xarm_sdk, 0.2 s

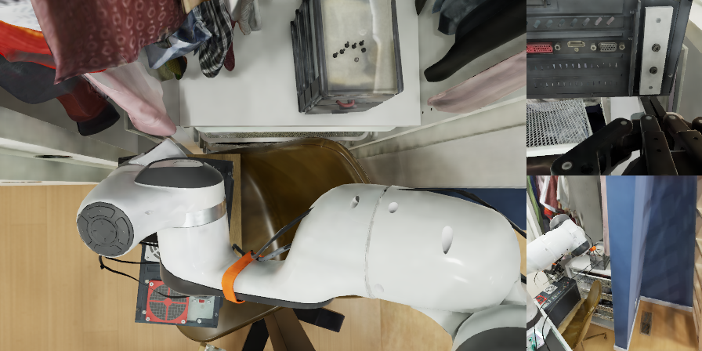R 368 462 -61, 29 9 -95, -28 96 0, 5. Camera 372 317 731, 5 -7 -100, 37 -93 8
arm.set_servo_cartesian([367.5, 462.1, -60.6, 179.8, 17.6, -163.8])
arm.set_gripper_position(45)

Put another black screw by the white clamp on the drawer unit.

arm.set_servo_cartesian([368.9, 399.2, 0.2, 181.4, 17.4, -164.2])
arm.set_gripper_position(3)
